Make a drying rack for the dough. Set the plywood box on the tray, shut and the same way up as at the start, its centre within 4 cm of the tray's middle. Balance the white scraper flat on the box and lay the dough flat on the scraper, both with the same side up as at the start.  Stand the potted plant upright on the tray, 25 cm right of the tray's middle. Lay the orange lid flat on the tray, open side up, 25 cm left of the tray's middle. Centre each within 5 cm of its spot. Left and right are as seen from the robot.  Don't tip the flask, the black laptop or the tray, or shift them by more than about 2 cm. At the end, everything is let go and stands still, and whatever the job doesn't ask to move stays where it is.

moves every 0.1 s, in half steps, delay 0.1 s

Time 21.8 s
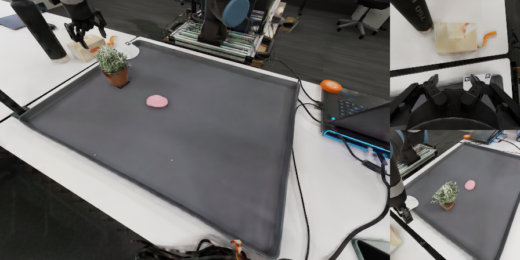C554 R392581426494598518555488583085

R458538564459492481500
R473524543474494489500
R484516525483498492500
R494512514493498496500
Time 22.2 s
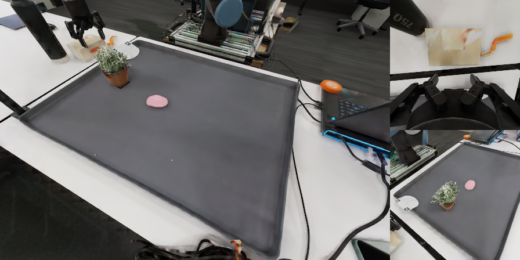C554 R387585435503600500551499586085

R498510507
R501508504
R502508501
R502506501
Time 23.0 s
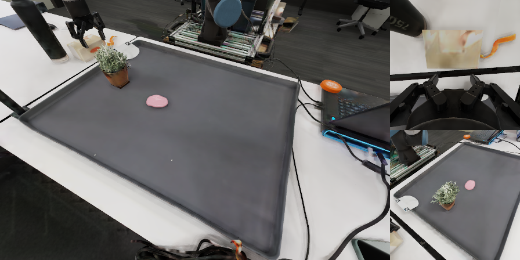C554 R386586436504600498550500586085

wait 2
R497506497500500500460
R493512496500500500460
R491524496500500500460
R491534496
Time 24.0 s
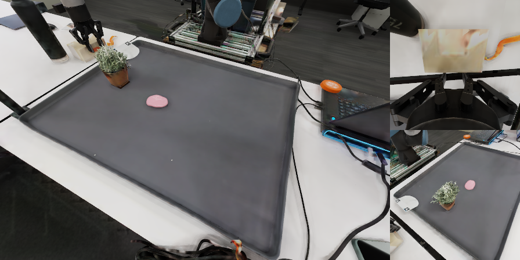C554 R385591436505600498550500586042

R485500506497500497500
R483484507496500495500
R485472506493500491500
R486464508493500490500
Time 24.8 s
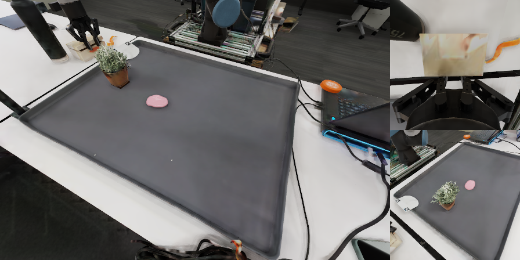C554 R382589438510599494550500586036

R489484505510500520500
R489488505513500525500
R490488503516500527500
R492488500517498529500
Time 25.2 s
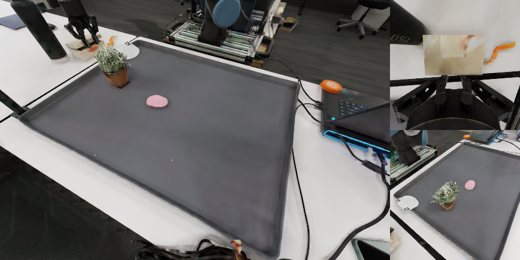C554 R380587439505600497551500586036

R492488500517498530500
R494486500517498530500
R492482500521500538500
R488476503525500545500
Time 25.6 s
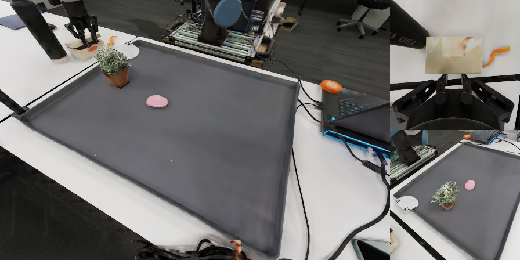C554 R379586439495600503551499586036

R485468504525500543500
R481460507522500541500
R485464504517498530500
R481464507510498520500
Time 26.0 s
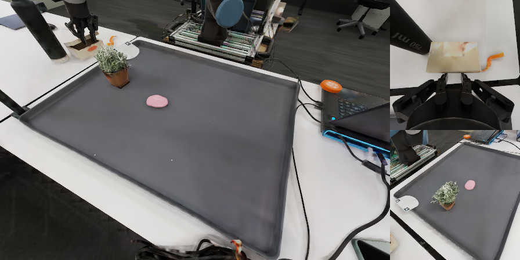C554 R377584440477596514551499586036

R479464508506498513500
R476464511502500508500
R472462512
R471460515
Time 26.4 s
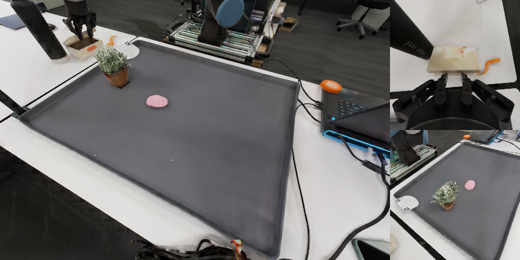C554 R375581442471594517550500586036

R470462517
R470462517
R470462517
R473466514
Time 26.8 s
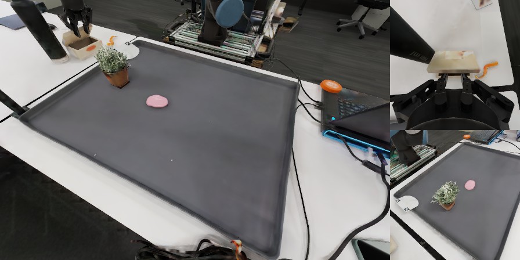C554 R372577443471594517551500586036

R476472511
R482476509
R483480507
R487484506
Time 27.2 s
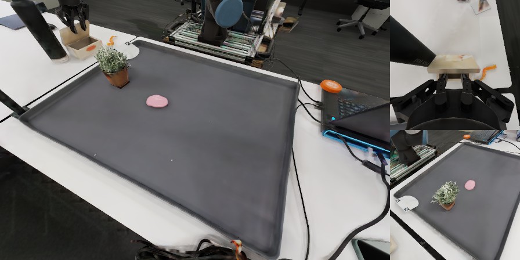C554 R369574445471594517551500586036

R487486506
R491488505
R491488505
R493490504
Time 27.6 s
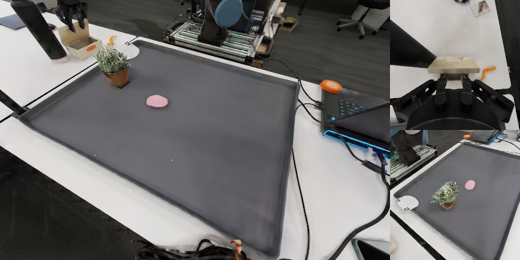C554 R368573446471594517551500586036

R493490504
R490490503
R490490503
R490490503
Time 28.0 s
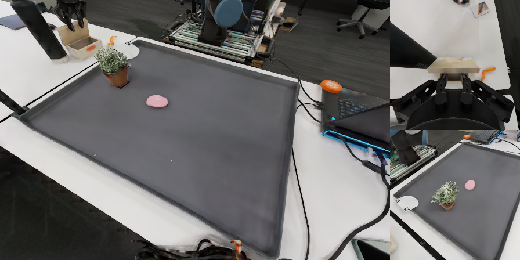C554 R367573446471594517551500586036

R493492504
R493494504
R493494504
R493494504
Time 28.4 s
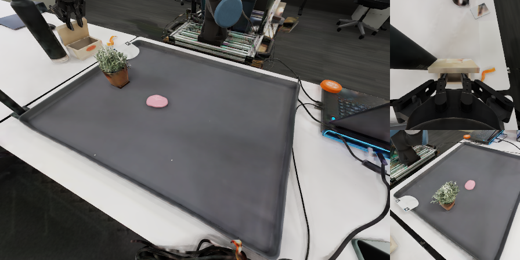C554 R366572447470594517551500586036

R492494502
R494496502
R496498501
hold
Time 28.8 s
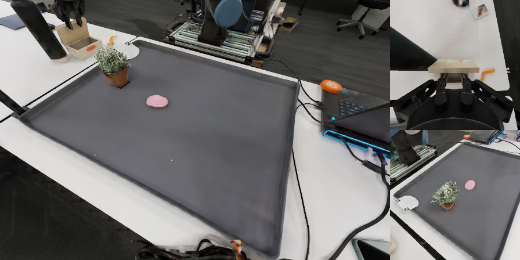C554 R366571447470594517551500586036

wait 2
R511520516499500498500
R541566549499500496500
R576608578498500492500
R589618585496500493500
R574594568496500495500
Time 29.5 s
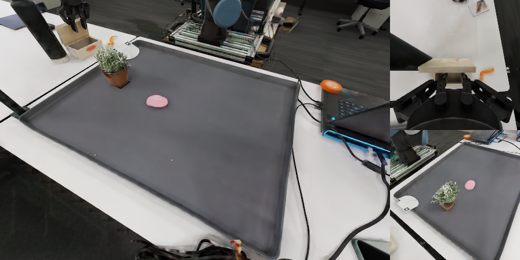C554 R369577452472594517551500586036

R553562545
R532532524
R518516512
R510506505
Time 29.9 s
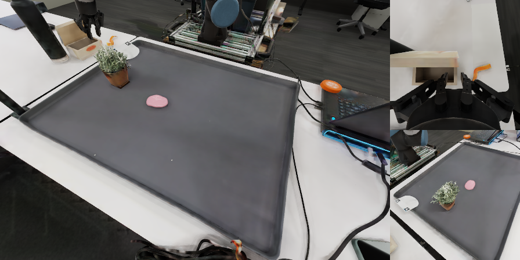C554 R376586458473595516551500586036

R504500501
hold
R498494499
R498494499
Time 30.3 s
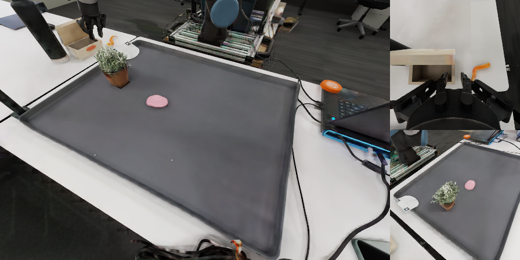C554 R378588459474595515551500586036

R498496499
R498498499
hold
hold
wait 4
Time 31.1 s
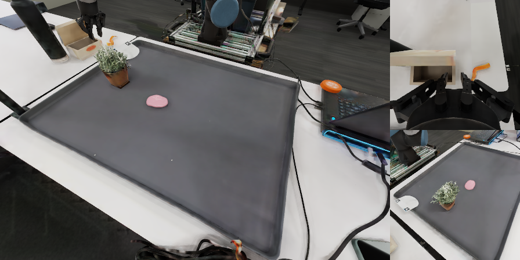C554 R377587459473595515551500586036

R498514501
R491536505
R487548506
R489544505
R491532507
R495520506
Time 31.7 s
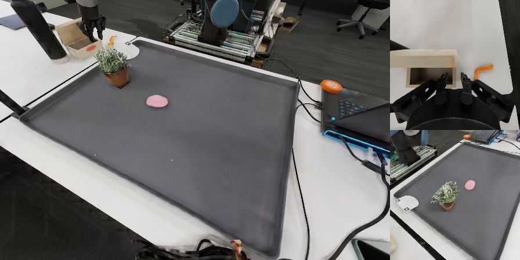C554 R376591459473595515551500586036

R497512505
R497508505
R497506505
R499504504
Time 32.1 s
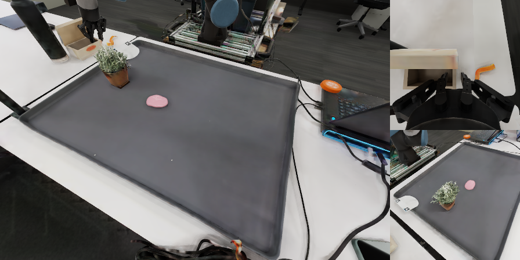C554 R376593459473595515550500586036

R499502502
hold
hold
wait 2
R500500500500500500464
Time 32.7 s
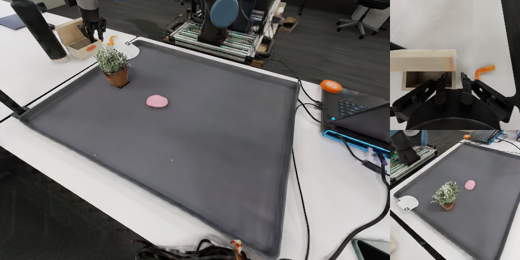C554 R375593460473595515551500586036

R500500500500500500464
R500500500500500500464
hold
R500500500500500500475
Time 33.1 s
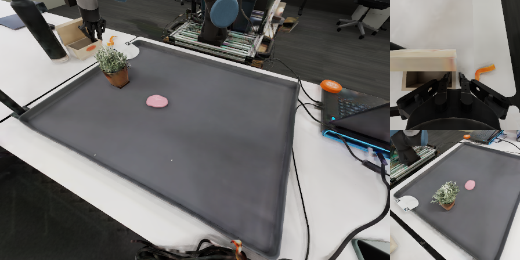C554 R375593460473595515551500586018

R500500500500500500489
R502500499500500500490
R502500499500500500490
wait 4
R500488500
R500476500
R500464500
R500454500
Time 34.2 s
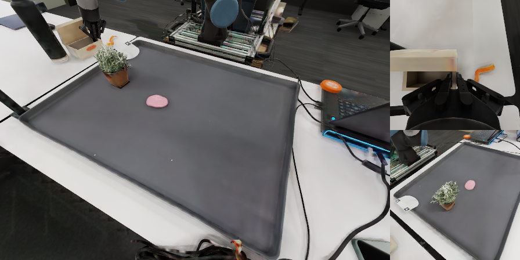C554 R376592460474595515551500586010

R498460499
R498468499
R496478499
R496484499
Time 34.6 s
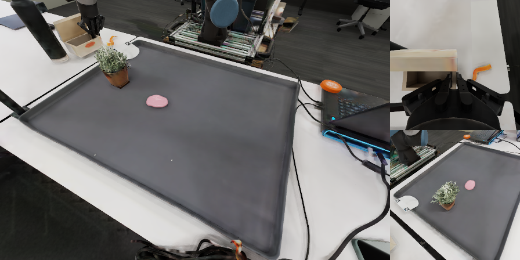C554 R376589460474595515551500586010

R496488499
R496490499
R496492499
R496494499
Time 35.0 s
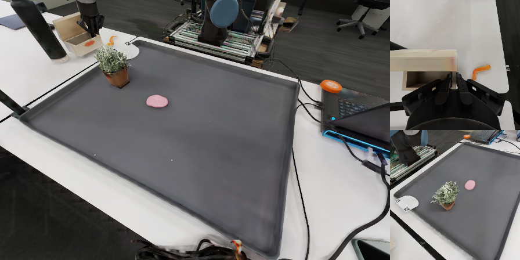C554 R376588460474595515551500586010

R498496499
hold
hold
hold
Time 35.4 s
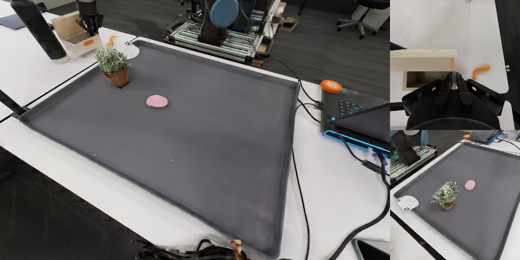C554 R375587460473595515551500586010

hold
R507492488502498499490
R529464454507496504490
R561422408515492508490
R603376360521490517490
R650332320526486524490
R632358352521488521490
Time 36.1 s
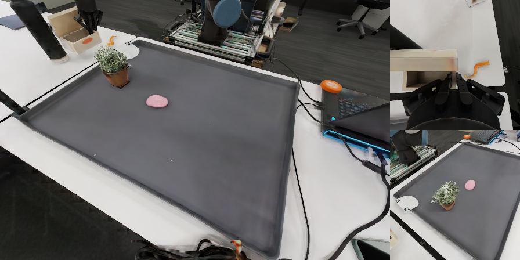C554 R381579450470593519549498587010

R667336342523486529490
R628380388517490522490
R663354380517488529490
R695334382514486535490
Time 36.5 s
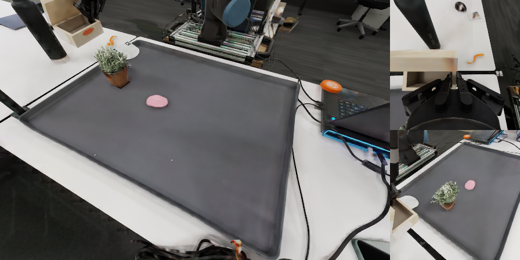C554 R398560431459587526544495589010

R663364407511488530490
R683354414510486535490
R682360431506484536490
R676368445504484536490
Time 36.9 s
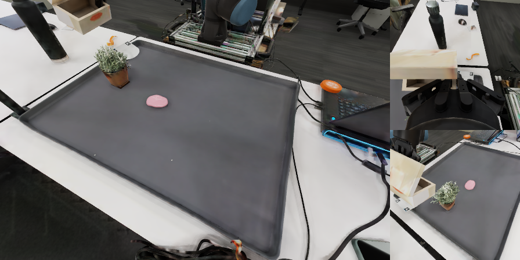C554 R419542419446580527540496591010

R645394462503488530490
R602428479502492520490
R562460491501496512490
R532480497502498506490
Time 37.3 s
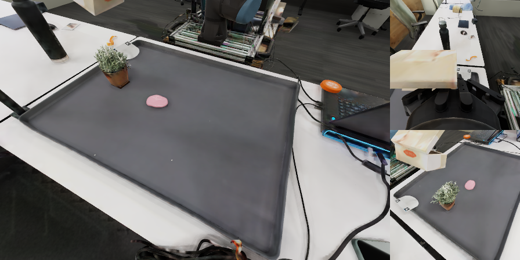C554 R437528413435572525536500593010

R516494499
R508500500
R504502501
R502502501
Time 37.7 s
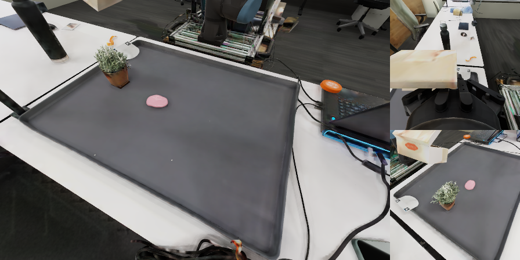C554 R440526413433571525535500594010

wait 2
R512530476498494494490
R552600412494478479490
R620696337490458459490
R612684347491460461490
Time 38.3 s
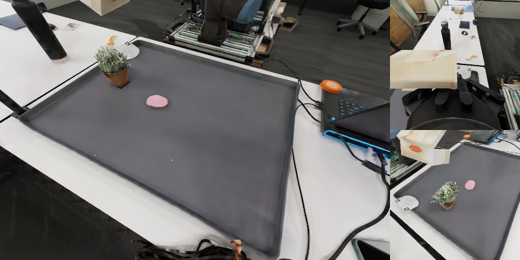C554 R441528411434571524534500594010

R594648379493468469490
R649694359492460459490
R622652394494470466490
R691712368494458452490
